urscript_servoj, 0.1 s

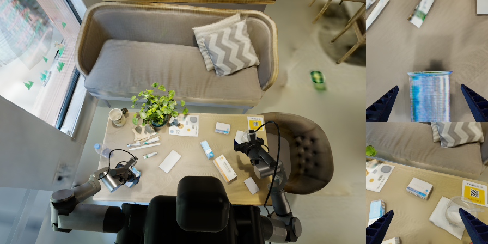R joints 1 -49 -12 -126 -50 61 -86, 436 -320 242, 77 21 -60, 28 -96 2, 103. L joints -9 93 -53 -117 55 23 79, 244 355 59, 29 -22 -93, -59 -81 0, 101. Camera 69 32 1355, 38 1 -92, 3 -100 0
servoj([0.0157, -0.8472, -0.2046, -2.2049, -0.8758, 1.0601, -1.5058]) # right
rq_move(0) # right
servoj([-0.1568, 1.6299, -0.9215, -2.0459, 0.9616, 0.3974, 1.3725]) # left
rq_move(5) # left

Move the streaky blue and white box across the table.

servoj([-0.1867, 1.6441, -0.9354, -2.0707, 0.9721, 0.4815, 1.3607]) # left
rq_move(1) # left
